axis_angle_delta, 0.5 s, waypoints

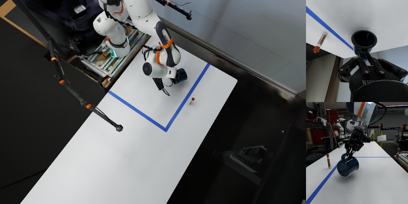R 470 38 141, 31 57 -76, -88 48 0, 26. Camera 646 -521 1310, -16 24 -96, 82 57 0

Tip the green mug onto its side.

position: 0.4 -0.2 -2.2; rotation: -0.88 0.48 -0.04 4.6; gripper: 0.0
